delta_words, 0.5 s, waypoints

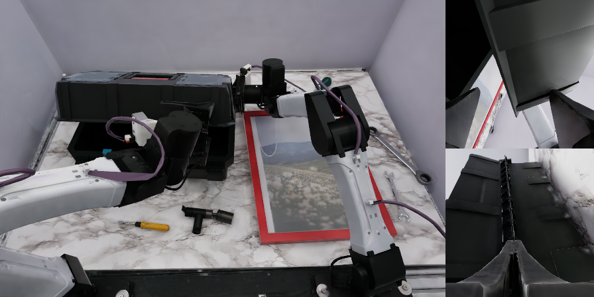R -26 602 624, -98 11 13, 11 99 -5, 0. L -44 487 434, 11 33 94, 10 -94 32, 85. Camera 707, 0 80 60, 100 1 0

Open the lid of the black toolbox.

R left 12 down 2 near 28 tipnear 2 ccw 7 L left 13 down 22 away 3 tipnear 1 ccw 2 tipleft 3 open 1
